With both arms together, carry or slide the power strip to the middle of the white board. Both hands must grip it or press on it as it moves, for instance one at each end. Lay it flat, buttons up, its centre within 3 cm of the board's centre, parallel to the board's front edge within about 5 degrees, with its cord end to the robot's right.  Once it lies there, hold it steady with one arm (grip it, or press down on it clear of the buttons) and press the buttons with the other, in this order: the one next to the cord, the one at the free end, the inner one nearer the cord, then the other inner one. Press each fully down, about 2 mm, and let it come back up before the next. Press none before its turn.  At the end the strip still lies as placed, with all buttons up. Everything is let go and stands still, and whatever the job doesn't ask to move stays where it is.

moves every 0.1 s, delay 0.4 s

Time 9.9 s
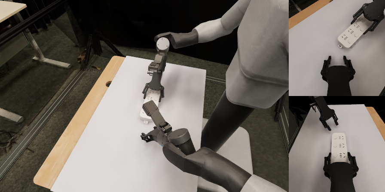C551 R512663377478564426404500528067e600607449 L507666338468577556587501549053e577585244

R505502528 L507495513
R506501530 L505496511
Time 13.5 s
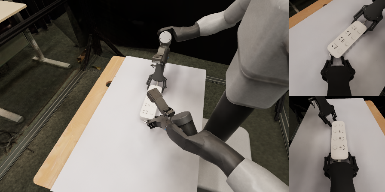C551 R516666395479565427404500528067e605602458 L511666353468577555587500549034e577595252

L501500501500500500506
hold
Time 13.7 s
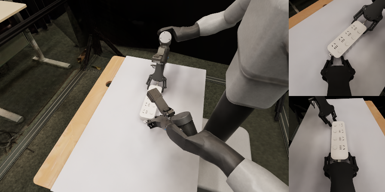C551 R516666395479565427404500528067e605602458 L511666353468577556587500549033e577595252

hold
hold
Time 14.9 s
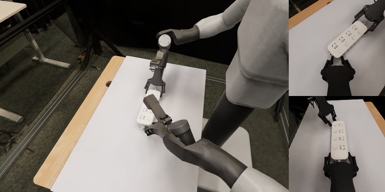C551 R514665386478565428405500530067e603604455 L508665344468577555587500549032e576590247

R501500488 L498500495
R500500488 L498500494
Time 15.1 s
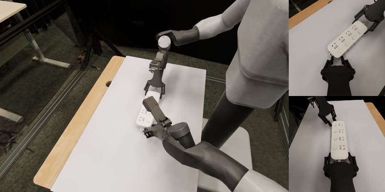C551 R513665384478565428405500530067e602604454 L507665342468577555587500549032e576588246

R500501488 L499501494
R501501491 L500501496
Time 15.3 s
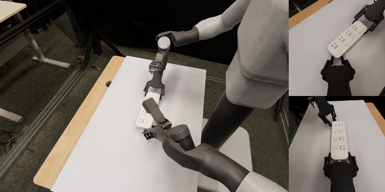C551 R513666382478565428404500530067e601605453 L507666340468577555587500549032e577587245

R502501493
R503501494
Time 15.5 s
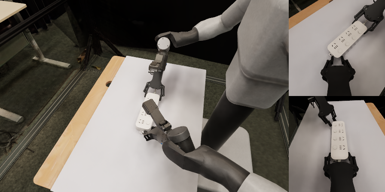C551 R512666381478565427404500529067e601605453 L507666339468577555587500549032e577586245

R503501494
R503501494
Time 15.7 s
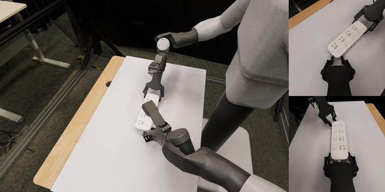C551 R512666380478565427404500529067e600605452 L506666338468577556587501549032e577586244

R503501494
R503501494
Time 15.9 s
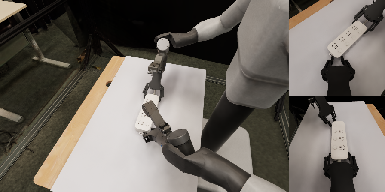C551 R512666380478565427404500529067e600605452 L506666338468576556587501549032e577585244

R503501494
R503501495
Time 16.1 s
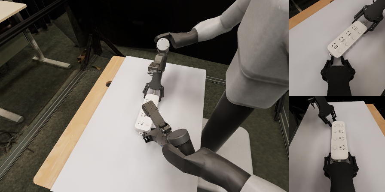C551 R512666380478565427404500529067e600605452 L506666338468577556587501549032e577585244

R501501497 L501500500
R500501500 L501500499
L501486498500500499514
L502471497500500499514
L499477497500501501510
L501490510501502502500
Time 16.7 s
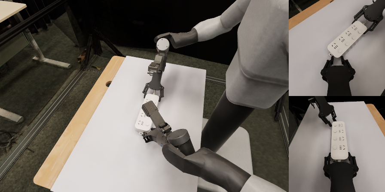C551 R512666380478564427404500529067e600605452 L506666338468577556587501549031e577585244

L504495525502502502500
L505494530503502502500
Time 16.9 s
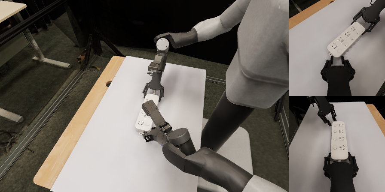C551 R512666380479564426404500528067e600605452 L507662338469576556587499550039e577584243

L504496531504502503460
L504498532504502503460
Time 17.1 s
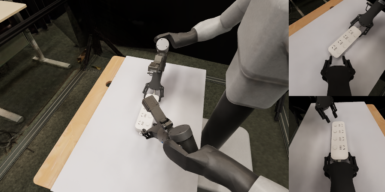C551 R512666380479564426404500528067e599605452 L507658339469576557587499549044e577582242

L504499531504502502467
L503501530503502502487
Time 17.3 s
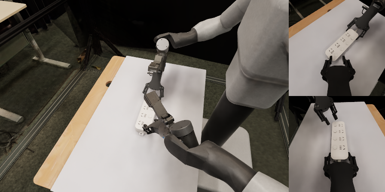C551 R512666380479564426404500528067e599605452 L509657345469574560588499547044e577585244

L503503532503502503500
L504504530503502502500
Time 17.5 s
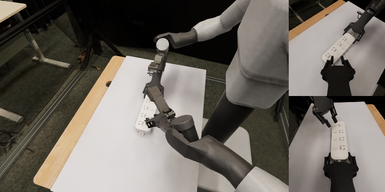C551 R512666380479564426404500528067e599605452 L510656351468571563589499545022e577589246

L503507526503502502500
L502508522503501502500
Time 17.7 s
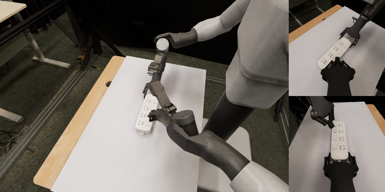C551 R512666380479564426404500528067e599605452 L511655358469569566590499544000e576593249

L502509518502501501500
L501508513501501501500
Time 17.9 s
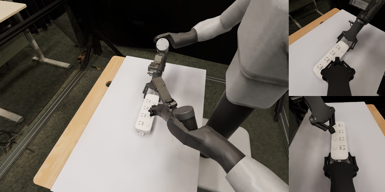C551 R512666380479564426404500528067e599605452 L512655363469567567590500543000e576596252

L500507510
L500506506500500501500
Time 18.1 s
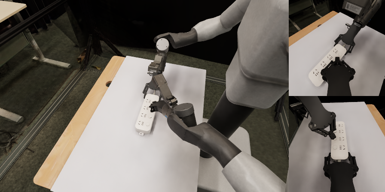C551 R512666380479564426404500528067e599605452 L513656371469564571591499541000e576599256

L499508501
L498510497
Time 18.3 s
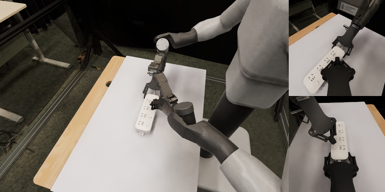C551 R512666380479564426404500528067e599605452 L514657374469562572592499540000e576601258

L499511496
L499511496
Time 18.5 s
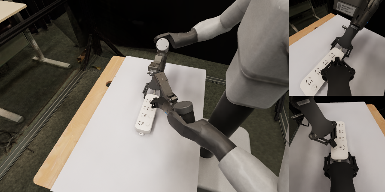C551 R512666380479564426404500528067e599605452 L514658376469561573592499539000e575603260

L500511495
L500510495
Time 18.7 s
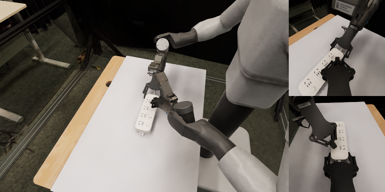C551 R512666380479564426404500528067e599605452 L515659377469561573592499539000e575603260

L500509495
L500508495
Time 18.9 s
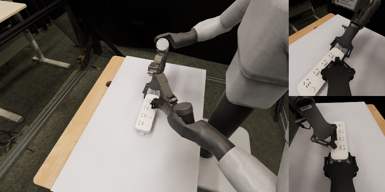C551 R512666380479564426404500528067e599605452 L514660377469561573592500539000e576603261

L500507496
L500507496
